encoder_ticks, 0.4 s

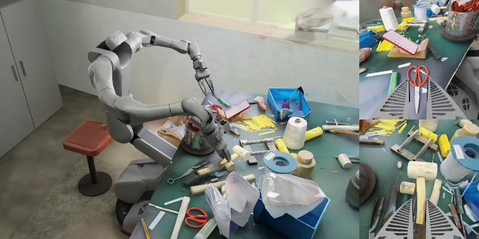R joints -10 -50 -72 -82 28 -52 54, 667 -191 130, 29 35 -89, 87 -48 9, 31. L joints 142 65 -46 -89 -38 0 -61, 391 473 87, 55 -52 -66, -73 -68 -7, 43. Camera 899 -1457 1226, -29 77 -56, 94 35 0
1932,1480,1228,1111,2370,1462,2662,31,3668,2783,1521,1041,1615,2051,1352,43

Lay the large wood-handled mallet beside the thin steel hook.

2088,1389,989,1068,2404,1649,2718,0,3668,2783,1521,1041,1615,2051,1352,43
